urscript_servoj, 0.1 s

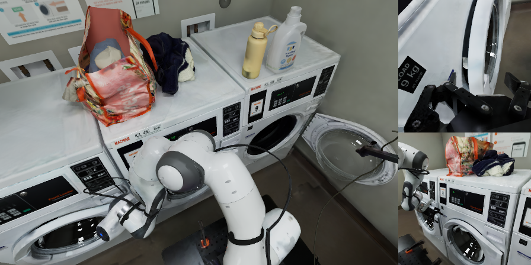R joints 11 46 36 -120 -85 101 3, 458 221 -351, 48 -64 -60, -88 -35 -32, 88. Camera -5 204 642, 56 -29 -78, -46 -89 0
servoj([0.1873, 0.7997, 0.6278, -2.1025, -1.4910, 1.7562, 0.0596])
rq_move(1)

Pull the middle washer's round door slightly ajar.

servoj([0.1731, 0.8229, 0.6024, -2.0980, -1.5256, 1.7830, 0.0664])
